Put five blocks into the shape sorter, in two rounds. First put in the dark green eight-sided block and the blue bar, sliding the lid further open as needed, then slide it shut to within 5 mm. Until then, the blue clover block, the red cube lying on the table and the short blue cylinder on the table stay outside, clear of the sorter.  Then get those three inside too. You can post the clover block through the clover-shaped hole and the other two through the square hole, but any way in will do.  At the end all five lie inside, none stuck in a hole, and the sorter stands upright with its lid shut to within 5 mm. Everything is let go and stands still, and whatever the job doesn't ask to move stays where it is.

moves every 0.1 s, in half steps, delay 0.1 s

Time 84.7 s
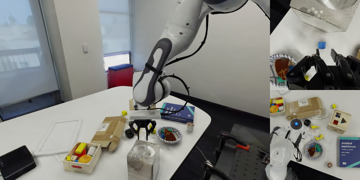C521 R504631409500599485400500501038e562475376

hold
hold
hold
R498524498500502500512
R495548493500504500512
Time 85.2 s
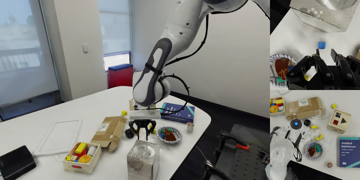C521 R504631408500599485400500501039e562475376

R496574489500504500510
R494596487500504500500
R496594491
R494584497
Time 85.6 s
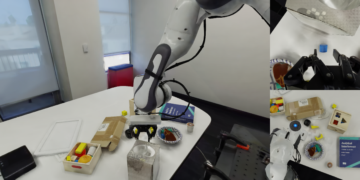C521 R505638406500599486400500503050e560479377

R491560504
R488538510
R486524509
R484518509
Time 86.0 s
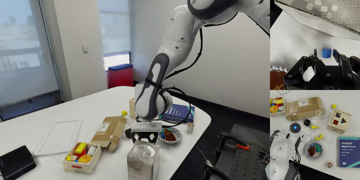C521 R506645405500599486400501503050e557484379

R486516508
R487518506
R491516504
R494514501
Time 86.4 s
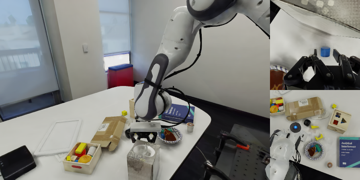C521 R505645406500599486400500503050e557485379

R496510501
hold
hold
R500496498
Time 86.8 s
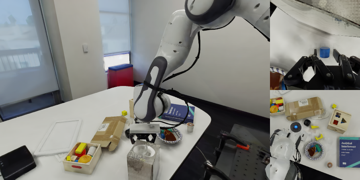C521 R504647406499599486400500504050e556487380

R503494496
R503494496
R503494496
R503494496
R503494496
R503494496
R503494496
R503494496500500500460
R503494496500500500460
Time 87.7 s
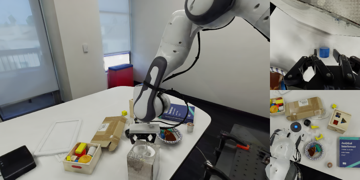C521 R503647407499599486400500504049e556487380

R505494497500500500460
R505496497500500498462
R504496499500500498472
R502498498500500500473
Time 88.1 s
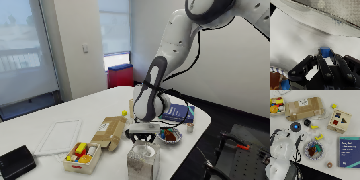C521 R504647406499599486400500503027e556487380

R502498500500500500473
hold
hold
hold
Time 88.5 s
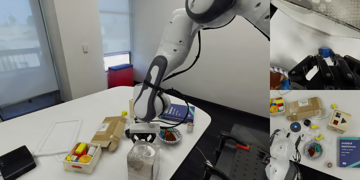C521 R504646406500599486400500503027e557486380

hold
R503486517500502500490
R504468531500504500490
R507440569500512500490
R511416602500518500490
R511400633500528500490
R510394649500536500490
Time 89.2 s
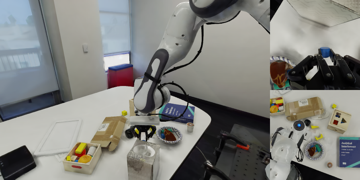C521 R505639415499599486400500508027e560482380

R507398652500542500490
R503406649500544500490
R501416649500546502490
R499422651498548502490
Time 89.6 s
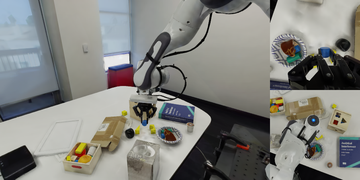C521 R508622438497599488404501528027e567476381

R498430657498548502490
R497434662497548504490
R495450670497544504490
R494466678497542504490
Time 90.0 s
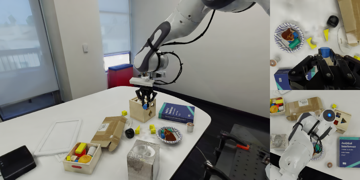C521 R511607459495599489413501550027e570477384

R491504669497534504490
R488536657497528504490
R481572617497520504490
R476594581499514504490
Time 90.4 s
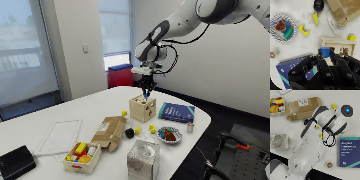C521 R514601481493599489423501564027e571486391

R474584550499508504490
R474560530
R478534520
R480518517
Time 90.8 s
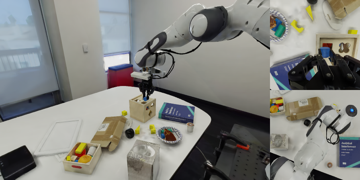C521 R513610487492599489425501567027e570499396

R483512513
R486516509
R488518510
R492514509
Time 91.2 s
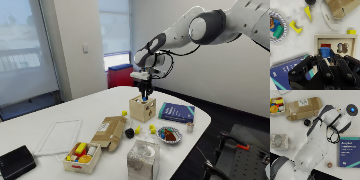C521 R512611488491599489426501567027e570501396

R495506507
R497498506
R499492504
R500492500
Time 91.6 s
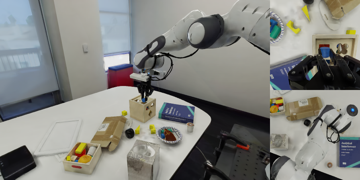C521 R511613489490599489426500568027e570504397

R502496498
R503498496
R503500494
R503498496
R503498496
R503498496
R503498496
R503498496
R503498496
R503498496
R499498496500502500490
R494498497500506500490
R494502497
R494506499
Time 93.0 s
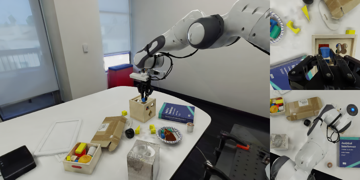C521 R510612489490599489426500568027e569504397

R496510499
R498512502
R498514502
R497514504
